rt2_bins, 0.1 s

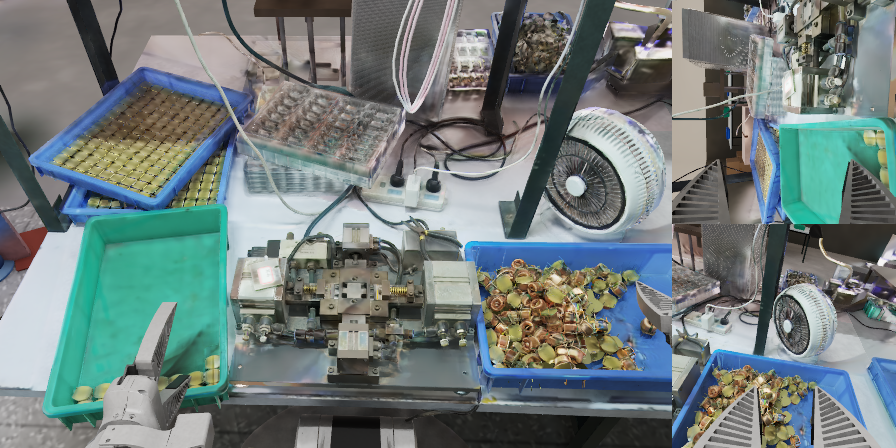R 398 -397 321, 83 -7 -55, 5 -98 19, 51. L 361 258 211, 93 0 -36, -36 -3 -93, 119. Camera -39 -3 911, 67 4 -74, 4 -100 -2

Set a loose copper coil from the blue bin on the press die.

0 137 117 114 133 138 120 145 128 128 128 128 128 128 3
